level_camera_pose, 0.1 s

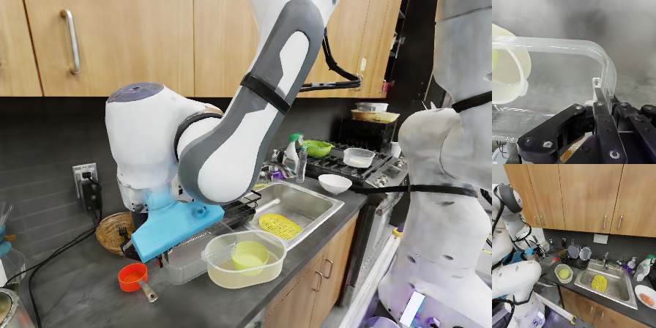R -153 347 400, -3 97 24, -74 14 -66, 7. Camera 547, 2 32 95, 100 -6 0
R462587350497597524426514434007

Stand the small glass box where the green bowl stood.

R459597344500598522425515436000
